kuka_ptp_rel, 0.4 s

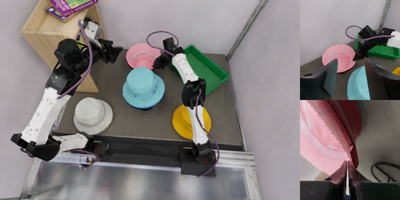R joints 21 141 138 -54 -13 68, 525 -32 131, 39 40 -83, -57 -60 -56, 1. L joints -24 68 89 -20 11 0, 330 128 481, 83 -56 1, -56 -83 0, 48. Camera -164 -47 958, 47 3 -88, 7 -100 0

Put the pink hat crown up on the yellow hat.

R: PTP_REL {A1 0.08, A2 -6.54, A3 0.17, A4 -0.29, A5 0.15, A6 -0.02}
R: GRIP(0.0)
L: GRIP(49.5)
